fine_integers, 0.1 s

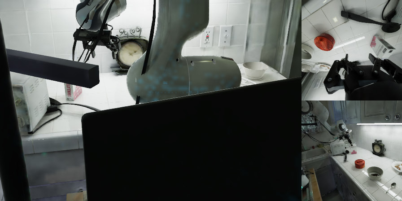R 647 143 210, 33 -13 -94, 36 93 0, 77. Camera -701 209 648, 89 -17 -43, -19 -98 0
64732,14341,20995,5149,27369,-1000,7747

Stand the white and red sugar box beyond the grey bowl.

66425,18068,21657,5285,26818,-1127,7756
